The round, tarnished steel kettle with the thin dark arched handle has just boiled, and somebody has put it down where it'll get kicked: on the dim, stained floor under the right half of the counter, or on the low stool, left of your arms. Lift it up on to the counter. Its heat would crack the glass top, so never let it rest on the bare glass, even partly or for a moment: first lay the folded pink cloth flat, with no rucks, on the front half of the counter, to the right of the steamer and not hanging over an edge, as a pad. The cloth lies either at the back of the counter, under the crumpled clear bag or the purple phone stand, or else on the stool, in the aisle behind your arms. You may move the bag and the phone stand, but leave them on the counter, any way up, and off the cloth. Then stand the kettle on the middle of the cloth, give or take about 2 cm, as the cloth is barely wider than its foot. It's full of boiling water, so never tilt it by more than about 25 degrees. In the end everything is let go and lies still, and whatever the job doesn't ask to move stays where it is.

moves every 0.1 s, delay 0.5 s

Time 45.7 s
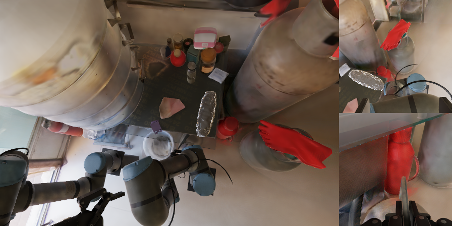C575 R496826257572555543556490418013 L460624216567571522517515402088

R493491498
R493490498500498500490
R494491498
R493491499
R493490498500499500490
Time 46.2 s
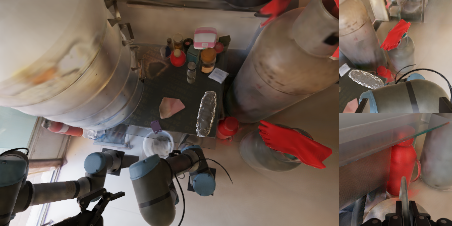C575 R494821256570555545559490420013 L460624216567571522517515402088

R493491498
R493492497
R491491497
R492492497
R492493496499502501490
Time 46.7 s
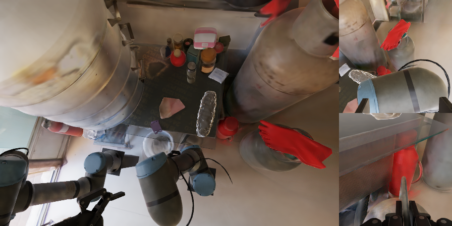C575 R491817256569555547561490421013 L460624216567571522517515402088

R491493495499505501490
R490494494499505501490
R494498497
R497500498
R498500498
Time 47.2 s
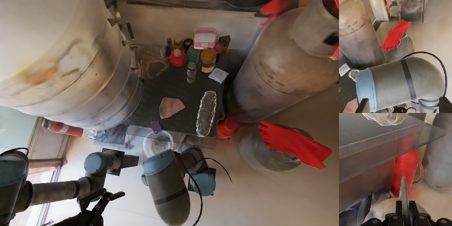C575 R488813255569555547561490422013 L460624216567571522517515402088

R497500497500501500490
R497500497
R497500498500502500490
R498499498
R497500498
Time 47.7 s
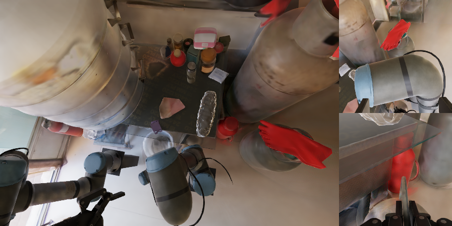C575 R486811253570556544558490419013 L460624216567571522517515402088

R497500498
R497500498500501500490
R498500498
R499500498
hold
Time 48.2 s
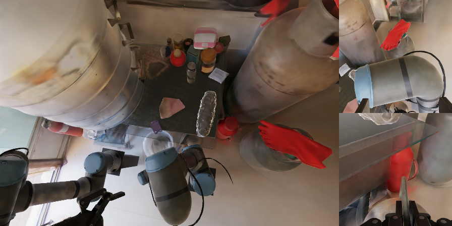C575 R485811252571556542557490418013 L460624216567571522517515402088

hold
hold
hold
R496498500
R488493498499500501490
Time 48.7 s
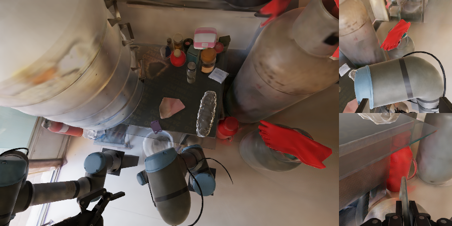C575 R484811252572556542556490418013 L460624216567571522517515402088

R475485496499499501490
R462476494499497502490
R453465494499496501490
R447453494498495502490
R444440495498495502490
R444428497498495503490
R449417500498495502490
R456407503498494502490
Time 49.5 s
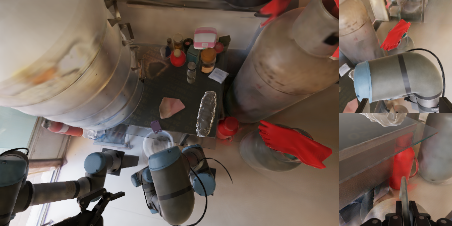C575 R477807250571557542557490418013 L460624216567571522517515402088

R466400507498494502490
R476396510499494502490
R487396513499494502490
R498400515499494502490
R507408516499495502490
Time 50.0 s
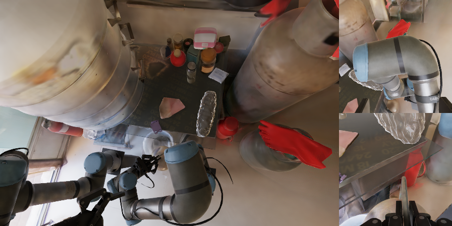C575 R450775249565560546564489424013 L460624216567571522517515402088

R512419516499496502490
R514434514499497501490
R513450512499498501490
R510470507
R505486504
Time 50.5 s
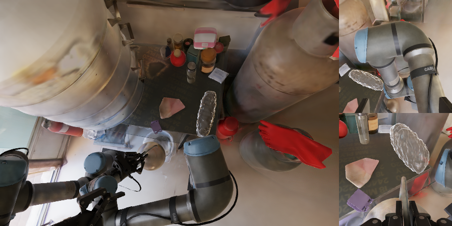C575 R443729254559562551571490430013 L460624216567571522517515402088

R502497501
hold
hold
hold
R498502505
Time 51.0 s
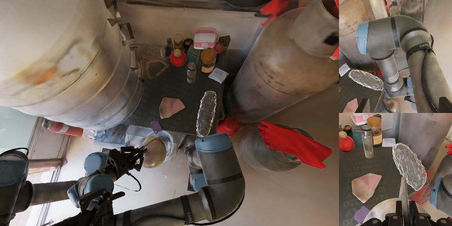C575 R448705259557564553574490433013 L460624216567571522517515402088

R494509517500502501490
R489520535499505501490
R487531555499508501490
R490539574499509500490
R499545590499511500490
R512548601499512500490
R527549606500513500490
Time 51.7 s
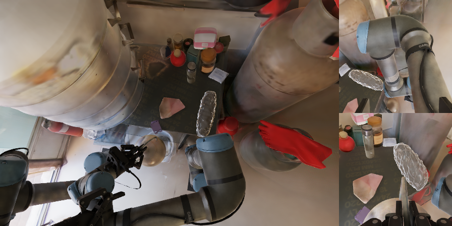C575 R447706263557564552573490432013 L460624216567571522517515402088

R541547604501512499490
R551543594501512498490
R554537579501510498490
R548529560501508499490
R533519537500505499490
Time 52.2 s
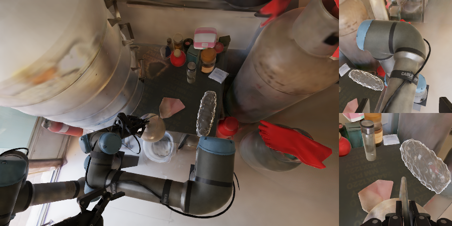C575 R447725300563566541561490421013 L460624216567571522517515402088

R515509516
R504503504
hold
hold
hold
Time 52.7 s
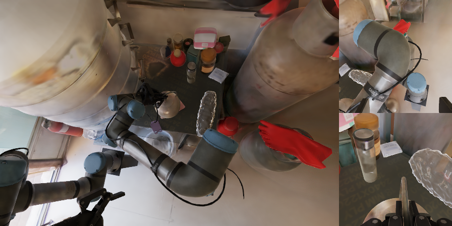C575 R468741336570564531547491412013 L460624216567571522517515402088

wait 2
R500505499
R499509499
R499511499
R499510499
R500510498
R500510498
R499508498
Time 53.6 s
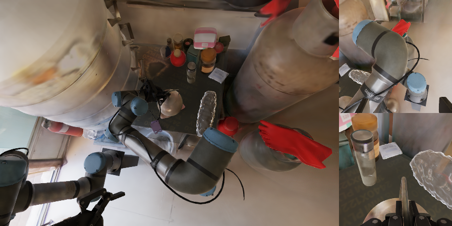C575 R471744339571564530546490412013 L460624216567571522517515402088

R499507498
R500507498
R500507498
R500507499
R500506499
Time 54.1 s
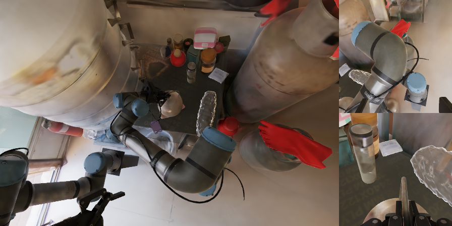C575 R470747338571564530546490412013 L460624216567571522517515402088

R500506499
R500504499
R500503499500500500531
R500501499500500500531
R500501499500500500531
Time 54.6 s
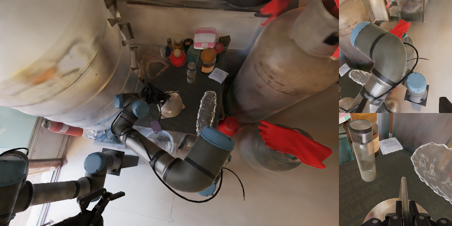C575 R470750338571564530546490412013 L460624216567571522517515402088

R500501499500500500520
R500501499500500500507
hold
hold
hold
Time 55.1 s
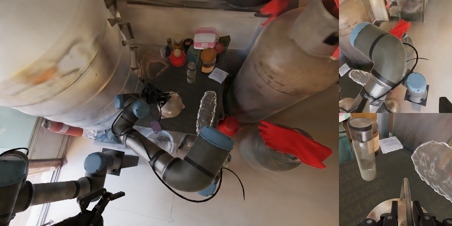C575 R470751338571564530546490412030 L460624216567571522517515402088

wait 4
R497494498
R494489497
R494490498
R497496500
hold
hold
hold
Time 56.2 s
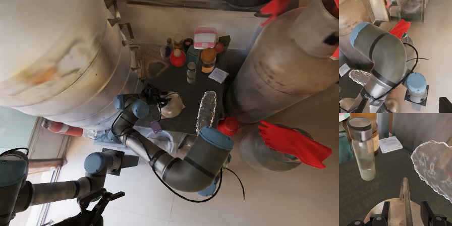C575 R470751338571564530546490412044 L460624216567571522517515402088

R495493499
R484477496
R472458490
R466446486
R469447484
R479462488
R490482494
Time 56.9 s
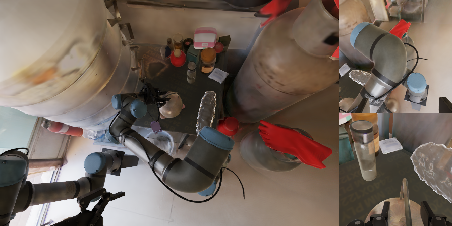C575 R467748337571564530546490412044 L460624216567571522517515402088

R498496498
hold
hold
hold
hold
